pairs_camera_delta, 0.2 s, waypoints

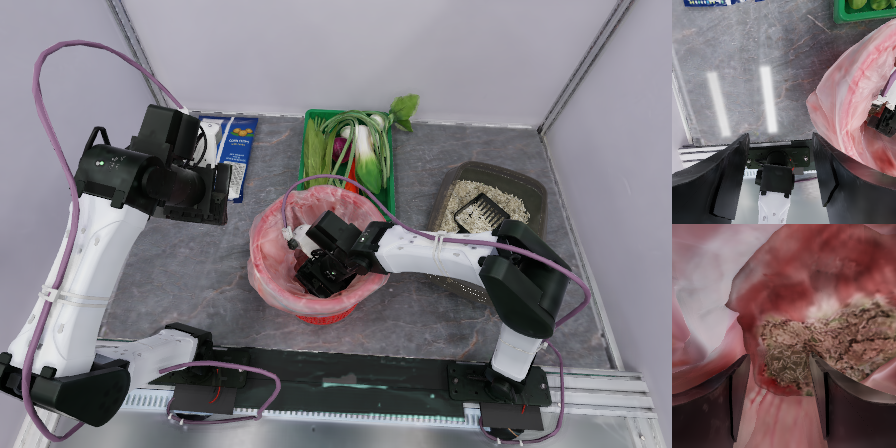R -23 149 842, -48 40 78, 50 -60 62, 59. L -228 -18 677, 4 1 100, 99 12 -4, 62. Camera 848, 2 -52 -85

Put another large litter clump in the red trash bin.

R: position x=+0 y=-1 z=-2 rotation rx=+0.1 ry=-0.4 rz=+0.1 grip=+1 | L: position x=+0 y=+0 z=+0 grip=+1
